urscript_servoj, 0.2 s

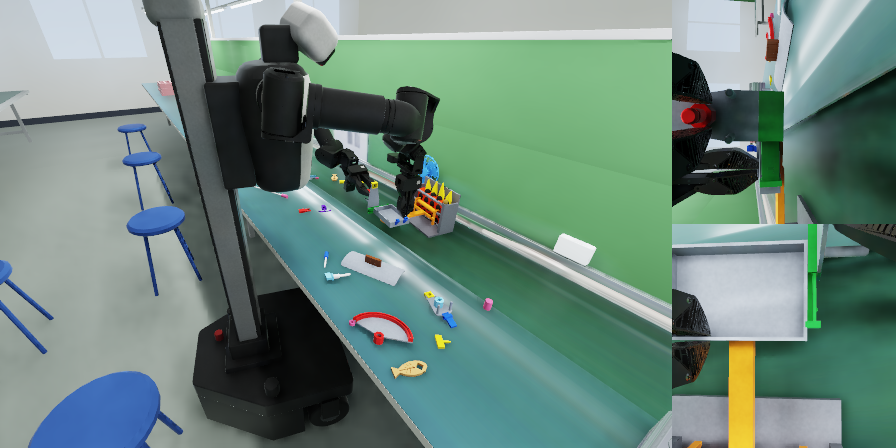R joints 93 -170 -73 -84 -36 61 44, 451 -11 68, 0 1 -100, 99 13 0, 3. L joints 111 120 55 -87 -123 44 28, 356 97 122, 13 -95 -27, 99 13 2, 20. Camera -78 -940 647, 23 83 -51, 96 -27 0
servoj([1.6291, -2.9691, -1.2728, -1.4719, -0.6282, 1.0725, 0.7762]) # right
rq_move(247) # right
servoj([1.9428, 2.1022, 0.9588, -1.5240, -2.1505, 0.7688, 0.4820]) # left
rq_move(200) # left

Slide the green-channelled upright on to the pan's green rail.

rq_move(255) # right
servoj([1.9437, 2.1110, 0.9625, -1.5101, -2.1393, 0.7712, 0.4921]) # left
rq_move(236) # left
